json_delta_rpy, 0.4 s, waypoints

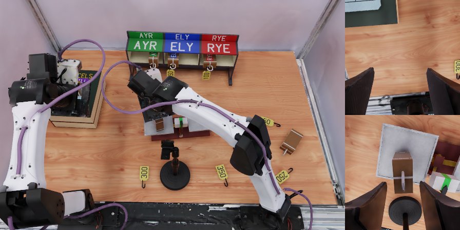R 304 78 166, 48 15 -86, 32 -95 1, 49. L 268 329 247, 51 -6 -86, -12 -99 -1, 74. Camera -164 16 965, 50 1 -86, 2 -100 0

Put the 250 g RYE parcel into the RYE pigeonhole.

{"right": {"position": {"x": -3.0, "y": 0.8, "z": -10.6}, "rotation": {"roll": -0.2, "pitch": 0.9, "yaw": 2.0}, "grip": 0.55}, "left": {"position": {"x": 0.1, "y": 0.3, "z": -0.1}, "rotation": {"roll": -0.3, "pitch": -0.2, "yaw": 0.3}, "grip": 0.82}}
